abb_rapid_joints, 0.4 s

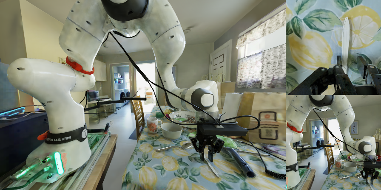R joints -17 36 16 -117 -28 149 -59, 576 -9 19, -3 -9 -100, -98 18 1, 32. Camera 278 -375 347, 6 99 -9, 100 -6 -3
MoveAbsJ [-17.0,36.5,16.3,-116.9,-27.7,149.1,-59.4], vmax, fine, tool0;
g_MoveTo 32.0;

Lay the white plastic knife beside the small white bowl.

MoveAbsJ [-15.6,38.1,15.0,-115.4,-28.7,149.4,-57.9], vmax, fine, tool0;
g_MoveTo 31.5;
